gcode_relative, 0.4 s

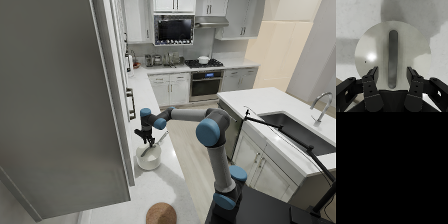R 639 33 195, 0 0 -100, 98 -19 0, 51. Camera 40 783 1070, 42 -74 -53, -87 -49 0

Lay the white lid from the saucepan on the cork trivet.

G91 G1 X1.6 Y-0.3 Z-36.4 A0.0 B0.1 C-0.3 S47.2
